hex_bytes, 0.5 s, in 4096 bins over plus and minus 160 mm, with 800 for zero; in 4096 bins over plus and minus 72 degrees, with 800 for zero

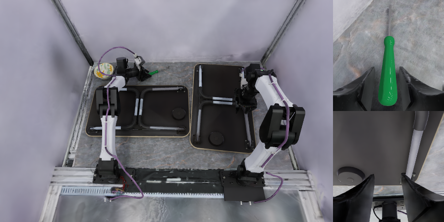R 355 829 443, 0 100 7, 100 1 -9, 40. L -150 922 779, 84 28 46, 48 -1 -88, 36. Camera 944, -3 88 47, 100 3 0

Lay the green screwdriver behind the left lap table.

8008008008008008008A8A1D8347408277E87F2974
